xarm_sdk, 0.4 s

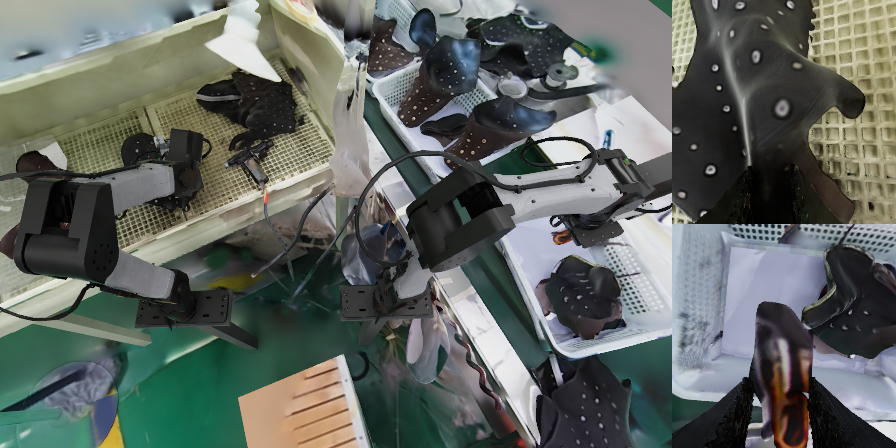R 95 -598 243, 11 -40 -91, -96 -27 0, 35. L 312 286 120, 45 53 -72, 43 -83 -35, 22. Camera -174 -110 880, 42 -1 -91, -4 -100 0
right.set_servo_cartesian([94.6, -597.6, 242.5, 179.9, -24.5, -74.4])
right.set_gripper_position(316)
left.set_servo_cartesian([312.2, 285.9, 119.6, -153.9, -37.0, 10.9])
left.set_gripper_position(195)

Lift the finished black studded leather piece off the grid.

right.set_gripper_position(0)
left.set_servo_cartesian([328.3, 288.6, 157.3, -152.4, -44.0, 11.2])
left.set_gripper_position(0)
